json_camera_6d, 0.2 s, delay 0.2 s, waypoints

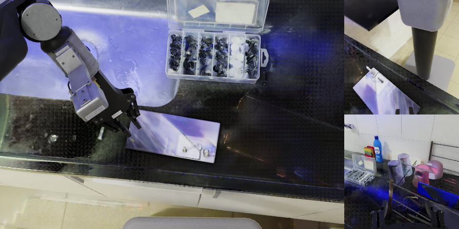R 473 75 606, -30 -80 51, 95 -32 7, 70. L -78 24 833, 50 67 55, -82 56 6, 16. Camera 861, -4 -27 -96
{"right": {"position": [0.473, 0.075, 0.606], "rotation": [-0.110, -0.507, -0.855, 0.946, -0.316, 0.065], "gripper": 0.070}, "left": {"position": [-0.078, 0.024, 0.833], "rotation": [0.271, 0.481, -0.834, -0.823, 0.565, 0.059], "gripper": 0.016}}

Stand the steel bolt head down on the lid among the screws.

{"right": {"position": [0.473, 0.075, 0.606], "rotation": [-0.110, -0.507, -0.855, 0.946, -0.316, 0.065], "gripper": 0.070}, "left": {"position": [-0.108, 0.016, 0.835], "rotation": [0.166, 0.691, -0.704, -0.928, 0.351, 0.126], "gripper": 0.017}}
